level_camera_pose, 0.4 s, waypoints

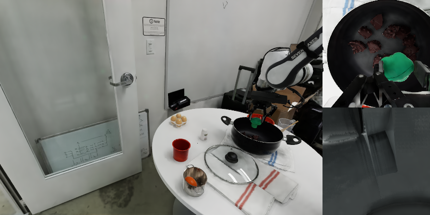R 504 423 698, 2 100 -2, -87 2 49, 47. Camera 595, 1 46 89, 100 -2 0
R626606425502600498413502549047

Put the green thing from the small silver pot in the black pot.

R625622428500600500414500550007
